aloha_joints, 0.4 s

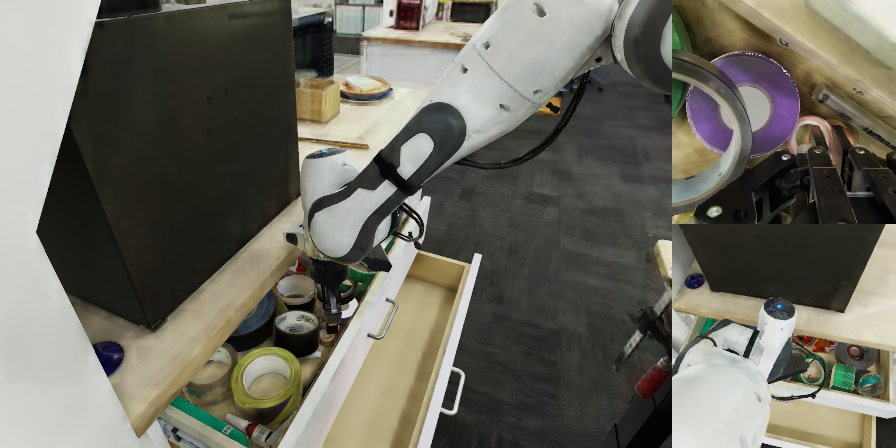R joints -2 69 3 -76 9 140 -40, 668 24 -128, -10 15 -98, -51 84 18, 11. Camera 446 483 467, 35 -75 -57, -91 -42 0
[-0.036, 1.208, 0.044, -1.324, 0.158, 2.448, -0.693, 0.13]

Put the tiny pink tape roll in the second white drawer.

[-0.040, 1.166, 0.042, -1.355, 0.156, 2.437, -0.692, 0.00]
